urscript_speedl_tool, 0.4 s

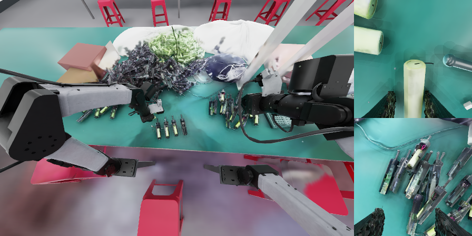R 268 347 220, -10 78 61, 99 -1 16, 46. L -185 550 235, -1 100 0, 43 0 -90, 28. Camera 563, -3 92 39, 100 3 0

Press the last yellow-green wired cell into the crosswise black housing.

speedl(in_tool([0.000, 0.000, 0.000, 0.00, 0.00, 0.00]), a=5) # right
rq_move(131) # right
speedl(in_tool([-0.001, 0.001, 0.000, 0.00, 0.01, 0.00]), a=5) # left
rq_move(255) # left
